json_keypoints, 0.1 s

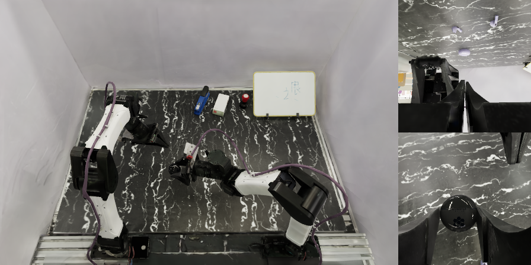R 256 113 125, 25 95 -17, 97 -26 -2, 49. L 337 156 162, -12 -47 -88, 97 -25 0, 0. Camera -123 31 975, 53 -1 -84, -1 -100 0
{"right": {"points": [225.7, -1.8, 145.8, 222.3, 121.5, 125.9, 289.4, 103.6, 124.6]}, "left": {"points": [350.8, 212.4, 266.8, 346.2, 154.0, 161.5, 326.8, 159.0, 161.6]}}

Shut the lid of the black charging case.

{"right": {"points": [197.9, 12.5, 142.4, 203.3, 126.1, 94.3, 258.8, 108.5, 94.0]}, "left": {"points": [347.5, 212.7, 270.1, 343.2, 154.8, 164.6, 323.8, 159.7, 164.6]}}
